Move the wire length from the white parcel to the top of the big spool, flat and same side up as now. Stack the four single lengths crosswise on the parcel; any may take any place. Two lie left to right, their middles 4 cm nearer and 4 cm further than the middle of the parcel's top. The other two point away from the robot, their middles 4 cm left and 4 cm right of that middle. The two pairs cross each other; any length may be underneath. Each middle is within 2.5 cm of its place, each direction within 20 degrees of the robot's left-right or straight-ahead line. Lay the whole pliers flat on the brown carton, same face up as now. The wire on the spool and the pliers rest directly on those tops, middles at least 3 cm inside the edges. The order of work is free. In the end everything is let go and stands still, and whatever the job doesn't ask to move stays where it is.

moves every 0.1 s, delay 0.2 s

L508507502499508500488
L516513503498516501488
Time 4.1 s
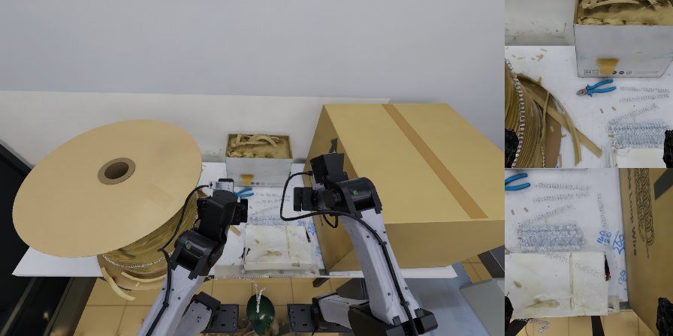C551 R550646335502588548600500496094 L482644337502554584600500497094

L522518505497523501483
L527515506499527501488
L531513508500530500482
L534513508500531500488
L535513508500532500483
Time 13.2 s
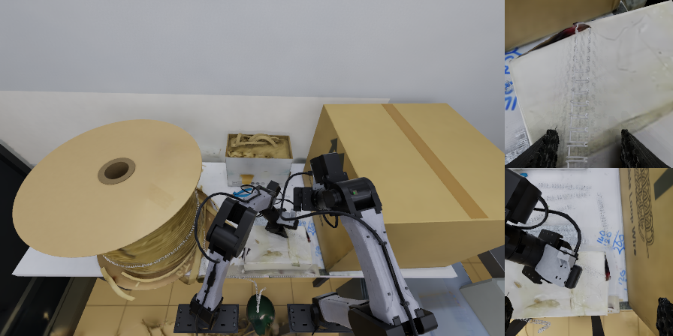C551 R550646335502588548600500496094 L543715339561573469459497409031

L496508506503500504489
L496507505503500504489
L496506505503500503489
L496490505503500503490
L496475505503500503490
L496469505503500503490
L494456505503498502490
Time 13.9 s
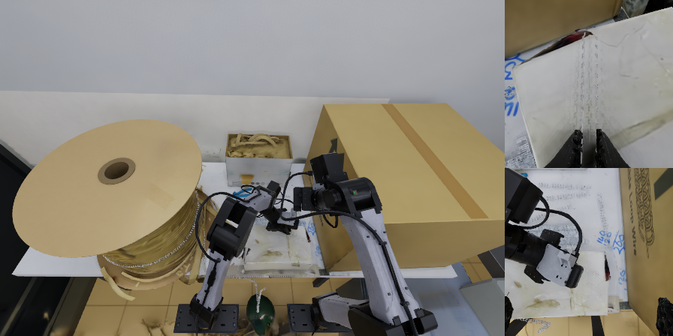C551 R550646335502588548600500496094 L543715339562572469459497409012

L490444502501496501490
L490441498499496499490
L485432497500493497490
L479427497499489496490
L477432497499488496490
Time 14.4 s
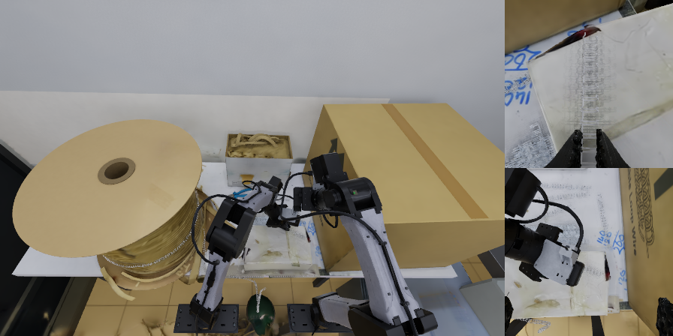C551 R550646335502588548600500496094 L542710342557577473460498409012

L471435496498485496490
L467440494496483496490
L465445491495482496490
L464445491496481495490
L464444490496481495490
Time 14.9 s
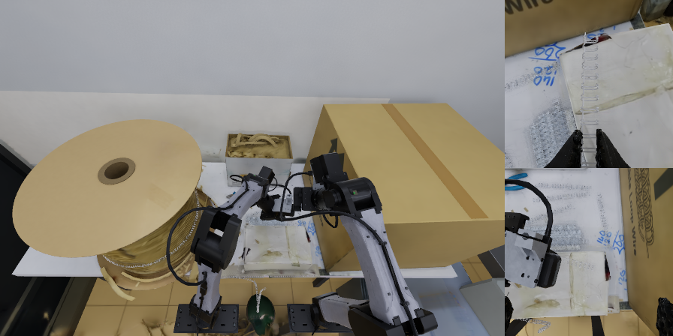C551 R550646335502588548600500496094 L534694345562577485474502403012

L466446489496482495490
L465446489497482495490
L464447487496482495490
L465449486496482495490
L466448486497481495490
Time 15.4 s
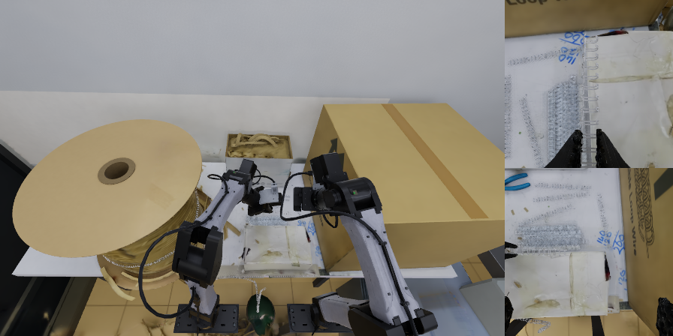C551 R550646335502588548600500496094 L521681347564577500497502400012

L467446486498480495490
L472448486499483495490
R493510509501494500482 L474446487500482495490
R486520518503488499482 L476444488501481494490
R484522522504485499490 L479447487502483494490
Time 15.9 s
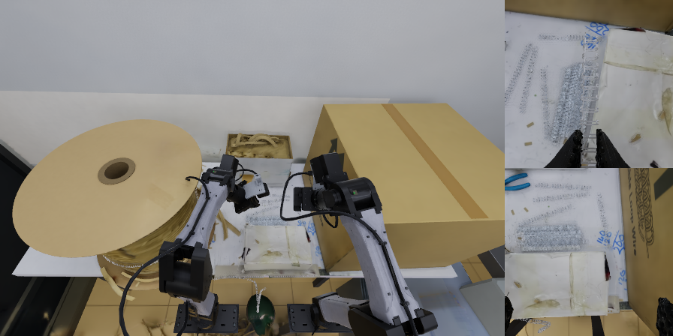C551 R549646335502588547600500496090 L508671348563577513521500402012

R480520527507482500480 L481446486502482494490
R476516531510480501480 L482446486503481494490
R477515530510481501489 L485449486503482494490
R475516531510480501480 L484448485503481494490
R473517534510479501480 L483447486504480494490
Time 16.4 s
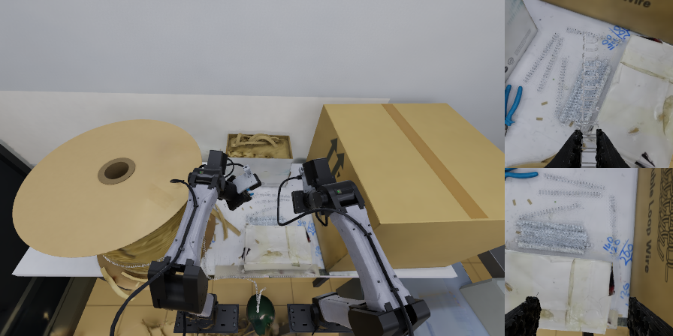C551 R546658342497588547599497512058 L500661349559576527542499409012

R475517531509480501490 L484450486504481494490
R473520533509479501488 L483449485504481494490
R472521534509478502488 L483448484505480494490
R474517531509480502494 L484451484505482495490
R474519532509479502500 L483451483505481495490
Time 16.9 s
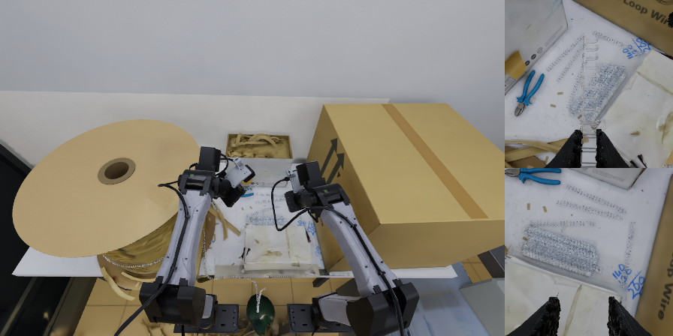C551 R539668351487586550594496533031 L495652350552575540561499421012

R473520532510478503500 L481449483505479495490
R475518530509480503500 L482453483505481495490
R474520530509479503500 L478453482506480495490
R474520532509479504500 L474454481506479495490
R477517529509481504500 L475456482506481495490
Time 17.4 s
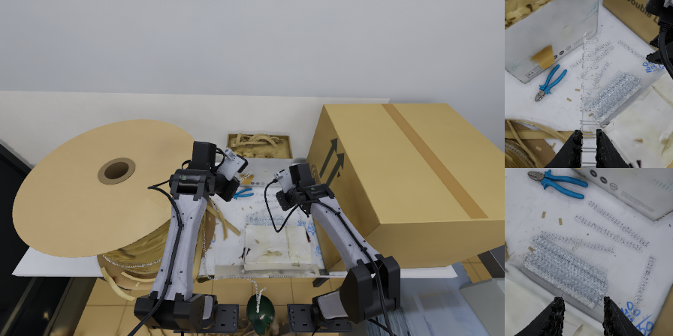C551 R531679360474583549584494554028 L489642350542574552578500437012

R477520530508480504500 L470457482507481496490
R476521530509478504500 L465459481507480496490
R477518528508480504500 L466462481506482497490
R477516528509480504500 L464463481507483497490
R476511530510480505500 L462465482507483497490
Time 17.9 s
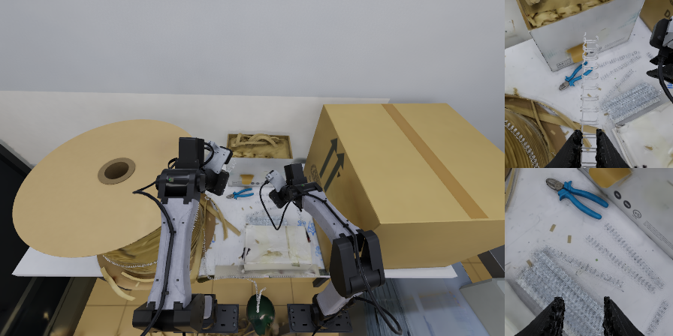C551 R524690369462581545571494571028 L478635351529573562591500458012

R476507532511480506500 L461469483506484497490
R476508534511480507500 L461470484506484498490
R476510533510479507500 L462471486506484498490
R476510531509480507500 L465474487505484498490
R476513530509479507500 L464474487505484498490
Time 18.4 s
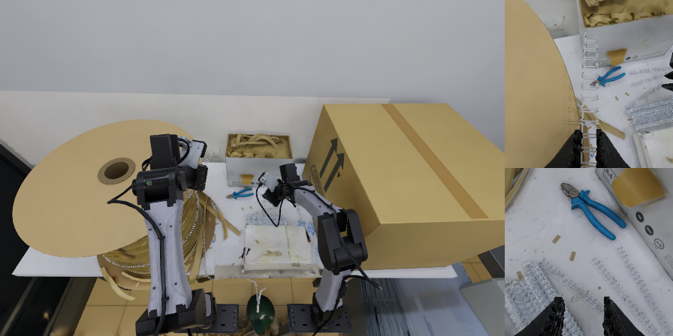C551 R517701377451578539554493584028 L461628351513570570598501480012

R475515529509478507500 L463474487506483499490
R477513526508480507500 L467474487506485499490
R477516525507480507500 L471480486504486499490
R477518523506481507500 L475483487503488499490
R481514518505485506500 L483485486503491499490
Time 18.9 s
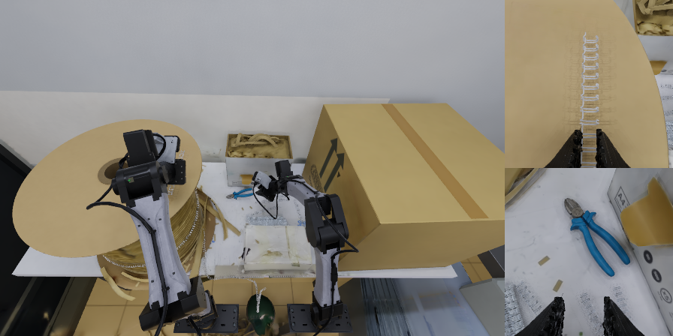C551 R510711388439573531535489593028 L444626352498570571600501502012

R484517510502488505500 L491491485502493499490
R485516505501490504500 L497494485501496499490
R484515506501492504500 L500497485500497499490
R486512503500493504500 L501497485
R487511502499495504500 L502498486500498499490
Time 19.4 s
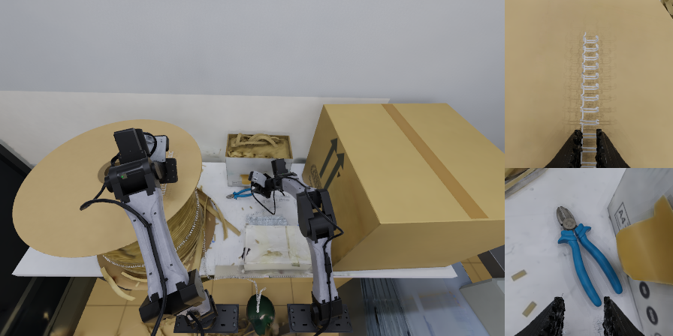C551 R505718395433570527523485596028 L437628353492572569599501511012

R486508502500495504500 L503498486
R486507502500496504500 L503496486501499499490
R485508502500496504500 L504497485
R486507503501496504500 L505499484499499498490
R486507503501497504500 L505502483498499498490
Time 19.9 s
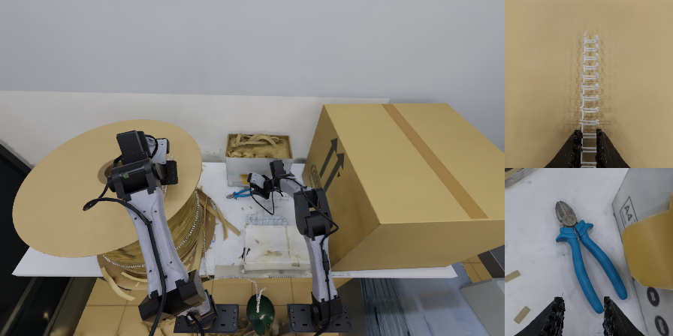C551 R504722396433570525521486597028 L436631353491574567599501512012

R486506503501497504500 L506504482497499497490
R488504503501497504500 L506504481497499497490
R490503503500497504500 L507503480497499497490
R491501502500498503500 L507503480496499497490
R491500502500498503500 L507503479496499497490
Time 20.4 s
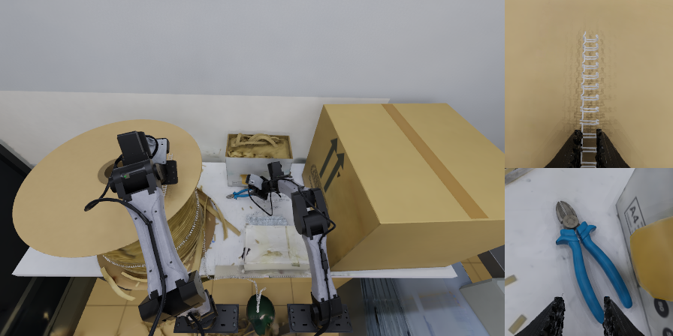C551 R502725397433570525520485597028 L435632354490573568599502512012

R492500501500498503500 L507502479496499497490
R492501501500498503500 L507503479496499497490
R493501501500498503500 L507502480496499497490
R494501500499498503500 L506502482497499497490
R497500499 L505502486497499497490
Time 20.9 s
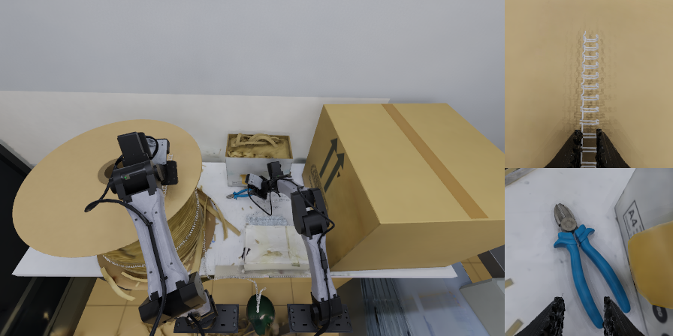C551 R501725397432569525519485597028 L436632353490573568599502513012

R499499500 L503502492498500498490
R500499499 L502502497
L502502499
L501502499
L501502499
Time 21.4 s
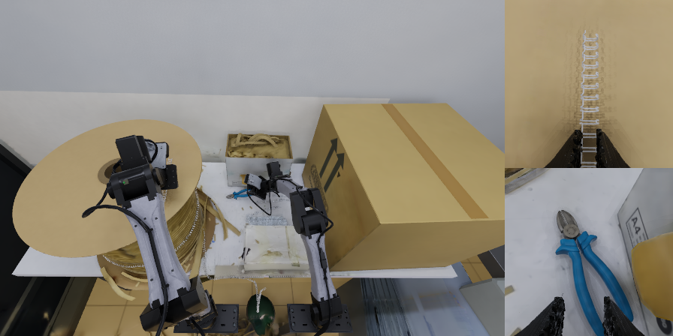C551 R499725397430567523518485597028 L436632349490574566599501514012

L501502499
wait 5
R497506501 L501501500499500499540
R492511502 L501501500499500499540
R489517503 L499497504501500501531
R486519503 L494494507503499503505
R485519504 L494484506506499503500
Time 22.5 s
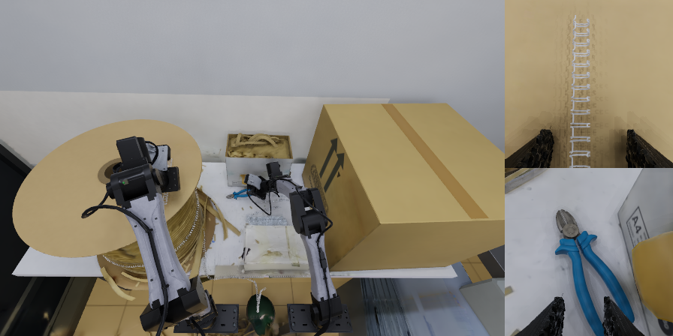C551 R499727398430567523518486597028 L438633347494577564599498513050

R485516507502499499500 L494473505508499504500
R488514509503500499500 L495463499512499504500
R491514509503500499500 L497455496516500505500
R495511506503501499500 L499459497516500505500
R497509506503501499500 L503458496517502505500
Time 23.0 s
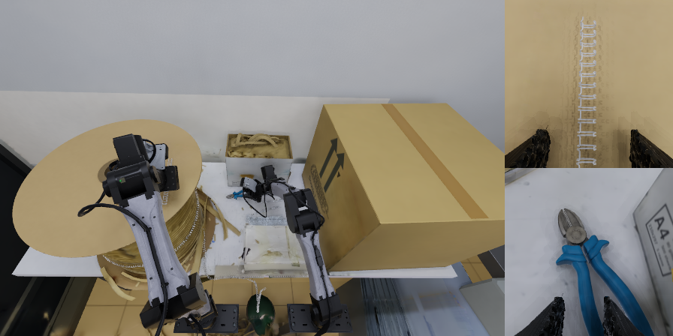C551 R494734398429567520517488598028 L437631346492577563599498515053

R498507505503501499500 L507456494518503505500
R498507505503501499500 L507454493519503505500
R499508504 L508455494519503505500
R499508504 L508458496518504505500
R499507504 L507461498517504505500
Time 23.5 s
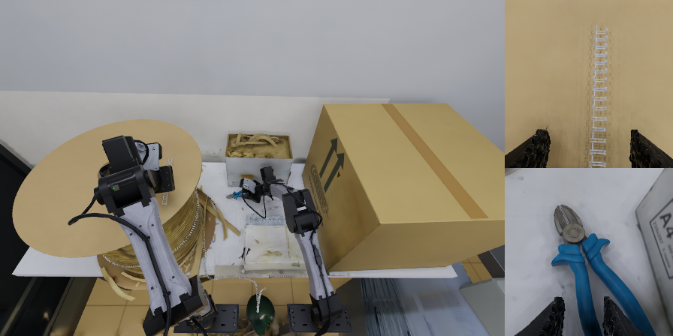C551 R493736399429567521517487598028 L436626343490574567598498518053

R499506504 L506464501516504505500
R499507504 L506466502515504505500
R499508505 L506467503514504505500
R499510505 L506468503514504506500
R499509505 L506468503514504506500
